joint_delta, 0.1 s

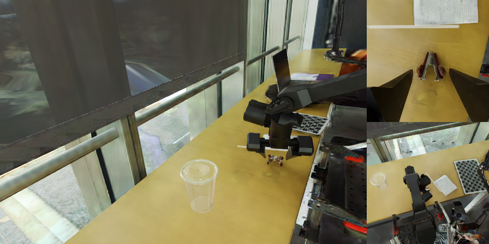R joints 0 137 113 -58 22 70, 493 -67 38, 13 -38 -92, -95 -31 0, 62. Camera 353 596 473, 56 -72 -41, -81 -58 -9

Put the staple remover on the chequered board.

R495510483532499494501
